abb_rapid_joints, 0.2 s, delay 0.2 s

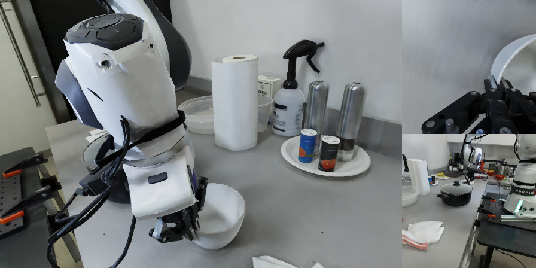R joints -24 34 -22 -122 51 152 -17, 399 -410 65, 20 6 -98, 93 31 21, 7. Camera 262 -668 396, 50 74 -44, 80 -59 -9
MoveAbsJ [-23.8,34.2,-22.5,-121.6,51.1,151.8,-16.6], vmax, fine, tool0;
g_MoveTo 6.6;

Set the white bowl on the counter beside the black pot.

MoveAbsJ [-23.7,33.7,-22.5,-122.0,50.8,151.8,-16.5], vmax, fine, tool0;
g_MoveTo 40.2;
